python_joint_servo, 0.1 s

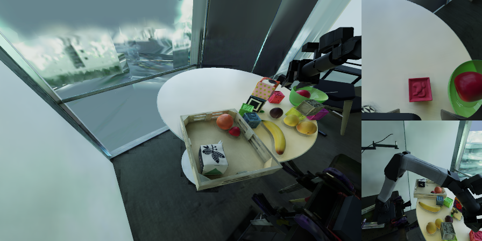R joints -36 121 104 -28 6 6, 431 -337 126, 49 -50 -71, -71 -70 0, 66. Camera 307 422 423, 58 -39 -72, -56 -83 0
arm.servo_j([-0.637, 2.119, 1.808, -0.490, 0.113, 0.108])
arm.gripper.move(0.066)

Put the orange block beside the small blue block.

arm.servo_j([-0.639, 2.126, 1.772, -0.434, 0.112, 0.108])
